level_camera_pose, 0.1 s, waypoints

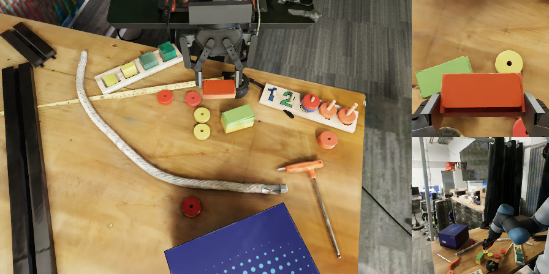R 25 451 354, 3 90 -42, -100 3 -2, 60. Camera 559, 0 89 45, 100 0 0
R506613339503590458400503498060

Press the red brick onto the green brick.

R514620340519578441405500468020
